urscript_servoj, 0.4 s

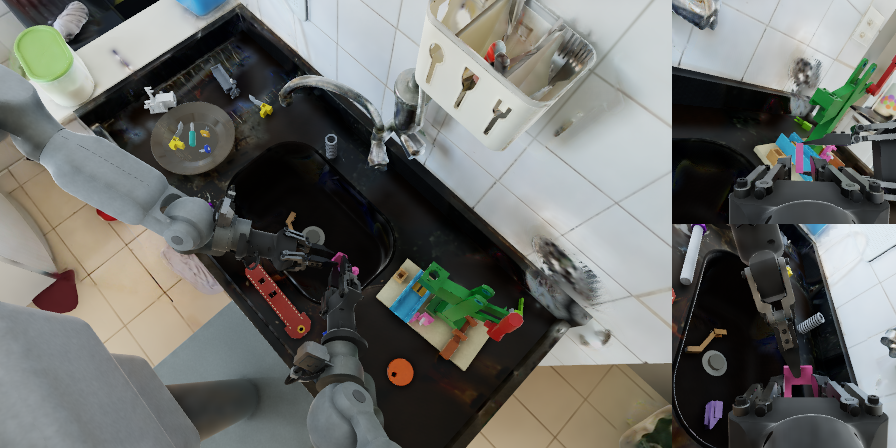R joints 25 31 -101 125 21 -16 20, 435 -15 292, 59 65 -48, 67 -7 74, 32. L joints 2 -30 76 -115 -86 -18 -8, 431 1 293, 61 -75 -27, -59 -65 48, 23. Camera 293 -157 1080, 23 25 -94, 73 -68 0
servoj([0.4319, 0.5376, -1.7574, 2.1794, 0.3661, -0.2837, 0.3413]) # right
rq_move(164) # right
servoj([0.0315, -0.5252, 1.3235, -2.0079, -1.5049, -0.3149, -0.1380]) # left
rq_move(190) # left

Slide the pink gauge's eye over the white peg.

rq_move(255) # right
servoj([0.0313, -0.5193, 1.3239, -2.0088, -1.5038, -0.3145, -0.1350]) # left
rq_move(193) # left
